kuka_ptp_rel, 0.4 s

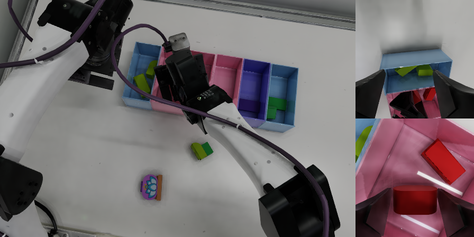R joints 39 137 107 -17 8 8, 468 59 37, 60 31 -73, 47 -88 1, 73. L joints -14 122 116 -77 -23 -103, 443 229 145, 19 35 -92, 98 -3 19, 76. Camera 187 21 746, 25 4 -97, 17 -99 0

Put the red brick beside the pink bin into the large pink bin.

R: PTP_REL {A1 0.02, A2 0.01, A3 -0.11, A4 0.10, A5 0.01, A6 0.08}
R: GRIP(71.4)
L: GRIP(75.9)
